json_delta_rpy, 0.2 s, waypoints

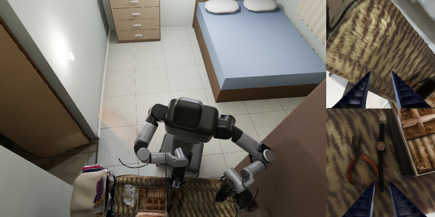R 341 -4 25, 57 1 -82, 2 -100 0, 32. L 349 282 137, 21 -3 -98, 82 -54 19, 46. Camera 646 -6 1478, -54 -15 -83, -26 97 0

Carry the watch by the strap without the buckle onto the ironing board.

{"right": {"position": {"x": -0.8, "y": 0.6, "z": -5.1}, "rotation": {"roll": 0.1, "pitch": 0.2, "yaw": 0.0}}, "left": {"grip": 0.43}}
